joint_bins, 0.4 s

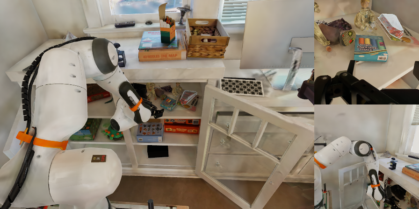R joints 11 53 -12 -111 -141 129 -4, 680 -114 90, 79 -50 -34, -53 -85 1, 88. Camera -186 -253 853, 76 12 -64, 10 -99 -7

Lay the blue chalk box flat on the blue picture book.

119 143 127 157 125 139 123 254
